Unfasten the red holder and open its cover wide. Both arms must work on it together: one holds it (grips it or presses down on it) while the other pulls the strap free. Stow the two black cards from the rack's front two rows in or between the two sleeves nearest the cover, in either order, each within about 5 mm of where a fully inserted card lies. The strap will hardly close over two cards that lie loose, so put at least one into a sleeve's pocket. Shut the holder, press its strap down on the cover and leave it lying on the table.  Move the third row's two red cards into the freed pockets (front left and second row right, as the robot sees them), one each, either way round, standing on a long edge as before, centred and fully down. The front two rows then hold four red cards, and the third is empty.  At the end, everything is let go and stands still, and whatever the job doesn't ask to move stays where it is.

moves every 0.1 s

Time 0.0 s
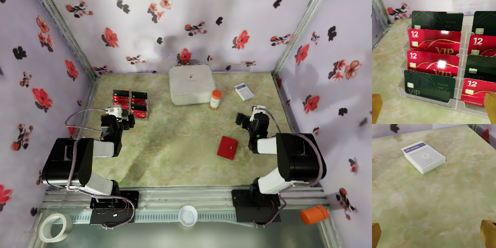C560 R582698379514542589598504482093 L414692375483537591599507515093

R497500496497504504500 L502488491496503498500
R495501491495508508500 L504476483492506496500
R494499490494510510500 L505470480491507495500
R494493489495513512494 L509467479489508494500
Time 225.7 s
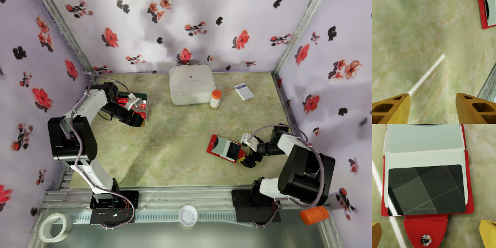C560 R566709331441578521540505592091 L448684356565576495564442450041

R492491500508496511500
R492491500506497506500
R493493500503498505500
R495494499502499504500
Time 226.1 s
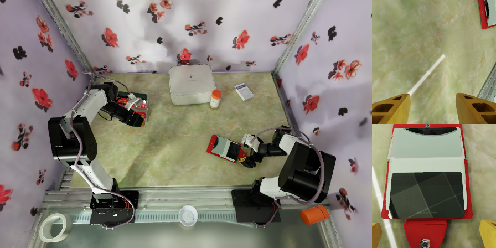C560 R565708331436574523536502593091 L448684356565576495564442450041

R495494499501500504500
R496495498500500503500
R497497498
R498498497
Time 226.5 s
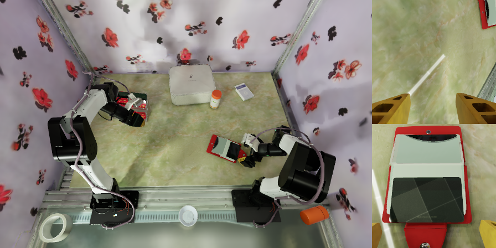C560 R564707331435572524536501593091 L448684356565576495564442450041

R499498497
R500499498
R500499498
hold
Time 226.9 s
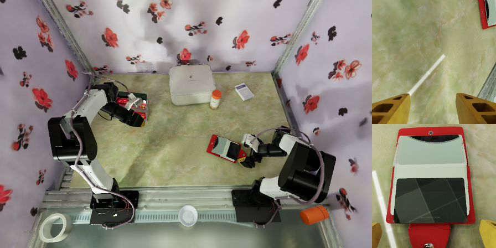C560 R564707331434571523536503593091 L448684356565576495564442450041

hold
hold
hold
hold
R500503501501501501500 L515502500498500500500
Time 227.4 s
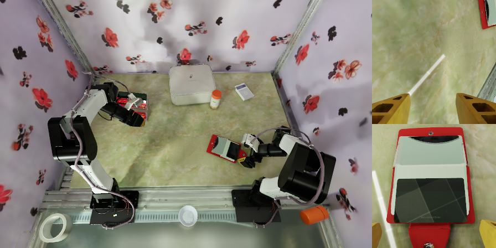C560 R564707331434571523536503593091 L448684356565576495564442450041

R500506501502501503500 L530503501497500501500
R500507501503501504500 L535504502497499501500
R500508504504500504500 L542505503496499501500
R500509506504500504500 L542507505496497501500
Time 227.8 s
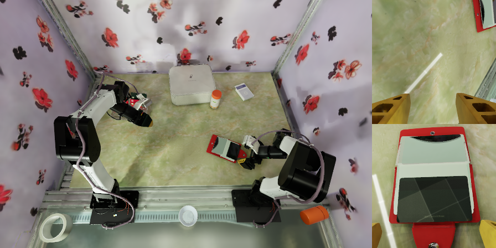C560 R563708330432569525537504593091 L458684355564576491564441451041

R500508506504500503500 L538507506496496501500
R500508506504500502500 L540508507496496502500
R500508506503500501500 L541510508495495502500
R500508505 L539511509495496502500
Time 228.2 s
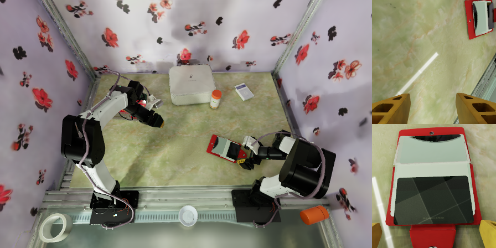C560 R563710330430567526537503593091 L469685354564576489564439453041

R500506505 L541510512496496502500
R500505505 L543507515497496502500
R500504504 L541506515499496502500
R500504504 L543507513498496502500
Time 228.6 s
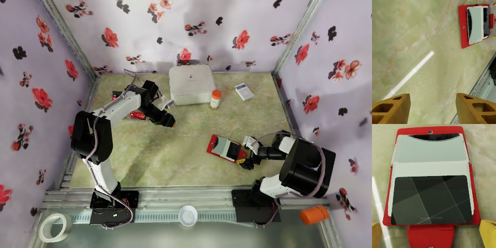C560 R563710330431567526537502593091 L482687355563576485566438458041

R500504503 L544508512498496502500
R500504503 L539508512498496502500
R500502502 L542509511498496502500
L543511509497496502500
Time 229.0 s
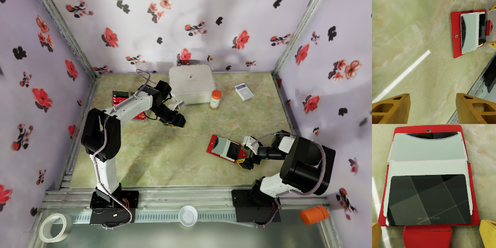C560 R563711331430567527538502593091 L495689355561577481568437462041

L535509510499496502500
L535511507498497502500
L536512506498496502500
L543514505497497502500
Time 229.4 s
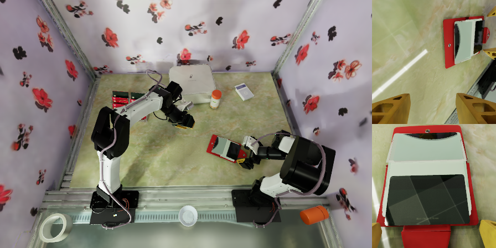C560 R564711331430566527538501593091 L504691355560577479569437466041

L546517502496497502500
L544516502497497502500
L538515503498496502500
L533512505498496501500
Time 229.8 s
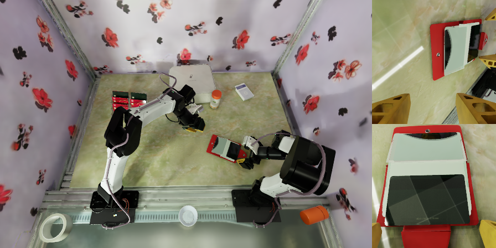C560 R564711331430566527538501593091 L516695352559577475571436470041

L524509507500497501500
L522509507
L520509505500498501500
L521510504
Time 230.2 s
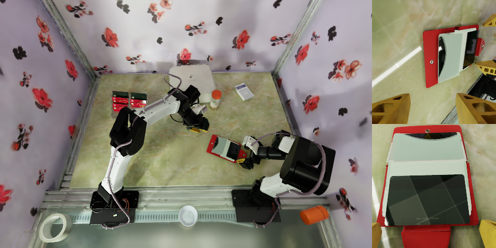C560 R564711331430566527538501593091 L520695353559577475572436473041

L520511504
L518511503
L517510504501499501500
L517510504
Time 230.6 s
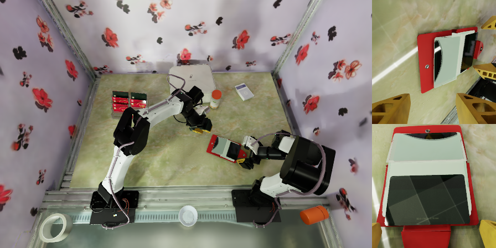C560 R564711331430566527538501593091 L523696352558577474572436474041

L516510504501499501500
L513510503
L511509504
L509508504
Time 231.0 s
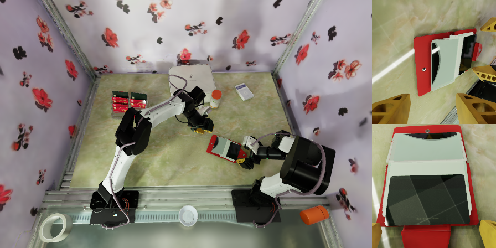C560 R564711331430566527538501593092 L525697352558577474573436475041

L509508504
L509509503
L509509504
L507508503
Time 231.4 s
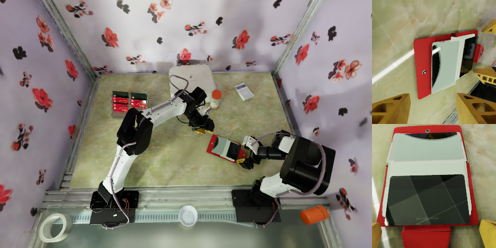C560 R564711331430566527538501593092 L526698352557577474573437475041

L505504503
L503500503
L502498503
L501499502
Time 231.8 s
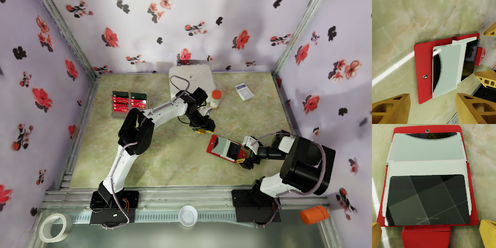C560 R564711331430566527538501593092 L527699353557578475574437474041

hold
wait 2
R498502498
R497504497
R496503498
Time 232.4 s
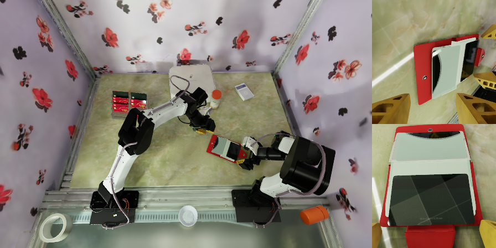C560 R563712330430566526538503593092 L527699353558578475573437474041

R495502502
R495500506
R495500508503500499500
R498499508504500499500
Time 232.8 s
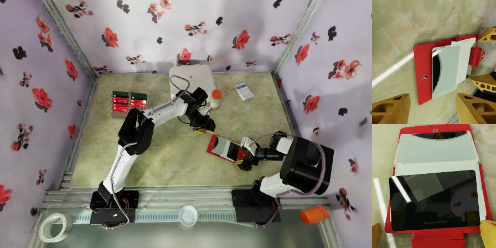C560 R561712329429566524537505593092 L527699353558578475573437474041

R500498508504501499500
R500498507504501499500
R500498507504500499500
R500498506504500498500
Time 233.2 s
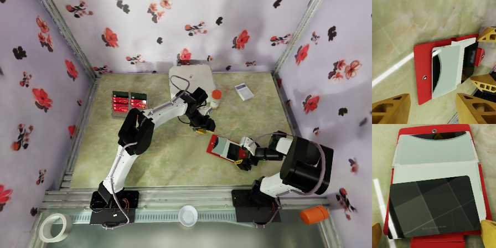C560 R561713330429566525537506593092 L527699353558578475573437474041

R501498507505500498500
R501498506504500498500
R502498505503500499500
R501498503
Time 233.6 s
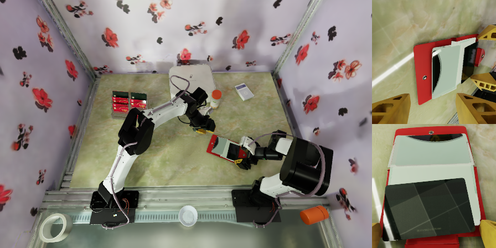C560 R561712331430566526538503593092 L527699353558578475573437474041

R501499502
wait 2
R500499500501499500500
R500499500502497499500
R500499499502496499500
R500499499502495499500
R500498499502494499500
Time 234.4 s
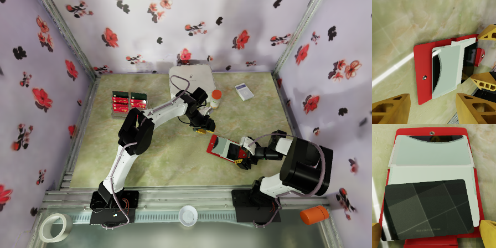C560 R561712331430566527536500593092 L527699353558578475573437474041

R500498498501494499500
R500498498500495500500
R500499498499496500500
R500500498498497501500
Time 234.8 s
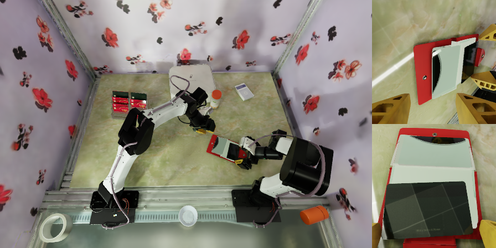C560 R561712331430566526532497595092 L527699353558578475573437474041

R500500498497498501500
R500500498497498501500
R500500498
R500500497
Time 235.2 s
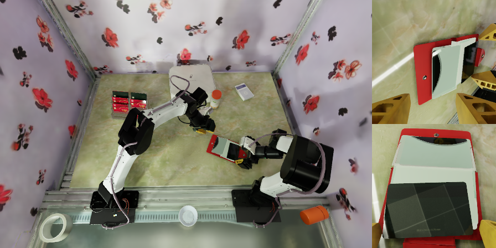C560 R561712331429566524530498595092 L527699353558578475573437474041

R500501498
hold
hold
hold
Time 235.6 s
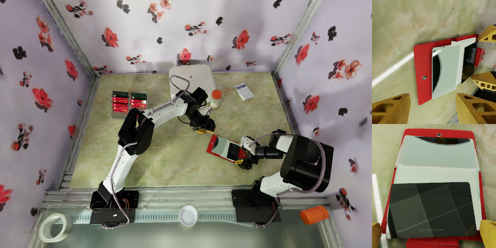C560 R560712330428566523530500595092 L527699353558578475573437474041

hold
R501501500
R501502500
R501502500
R501502500
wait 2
R501501500500500499494
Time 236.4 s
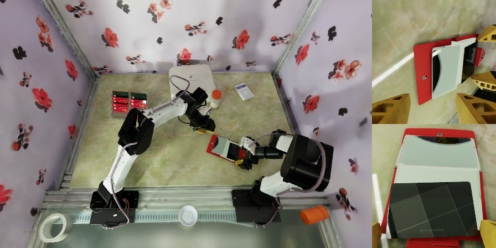C560 R560712330428566522530500595092 L527699353558578475573437474041

R501501500500500499494
R501501500500500499488
R501501500500500499488
R501501500500501499488
